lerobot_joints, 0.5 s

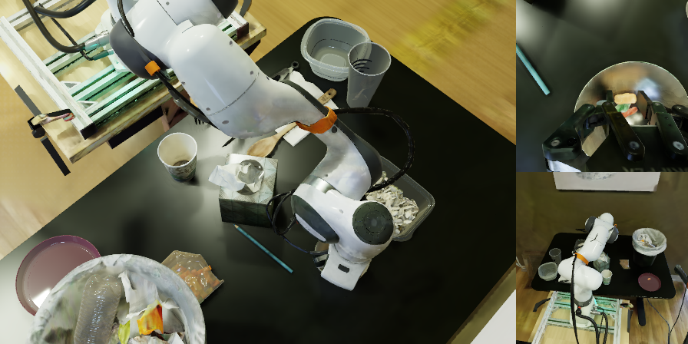R joints -20 63 25 -78 -23 127 31, 682 19 21, -14 10 -99, 37 93 4, 39. Camera 863 -366 1168, -35 30 -89, 64 77 0
{"j1.pos": -19.5, "j2.pos": 62.7, "j3.pos": 25.4, "j4.pos": -78.4, "j5.pos": -22.6, "j6.pos": 126.9, "j7.pos": 31.0, "grip.pos": 44}

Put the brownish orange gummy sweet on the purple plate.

{"j1.pos": -19.4, "j2.pos": 63.2, "j3.pos": 24.9, "j4.pos": -78.8, "j5.pos": -22.9, "j6.pos": 129.2, "j7.pos": 32.4, "grip.pos": 44}
